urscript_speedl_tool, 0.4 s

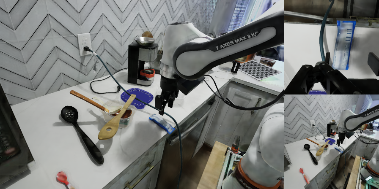R 131 402 539, 4 100 2, -66 4 -75, 68. Camera 496, 4 52 85, 100 -7 0

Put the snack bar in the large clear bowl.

speedl(in_tool([-0.001, -0.001, 0.034, -0.04, 0.00, 0.05]), a=5)
rq_move(58)
